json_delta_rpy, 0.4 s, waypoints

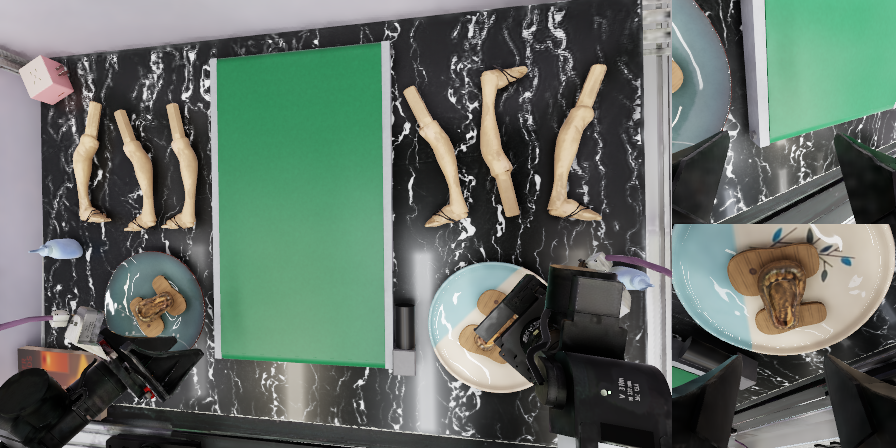R 281 -316 98, -1 1 -100, -67 -75 0, 67. L 252 182 119, 54 -46 -70, 0 -84 55, 88. Camera 453 -198 705, -1 20 -98, -1 -98 -20

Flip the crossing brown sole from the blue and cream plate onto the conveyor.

{"right": {"position": {"x": -6.3, "y": 3.6, "z": -43.1}, "rotation": {"roll": 0.0, "pitch": 1.4, "yaw": -1.1}, "grip": 0.76}}
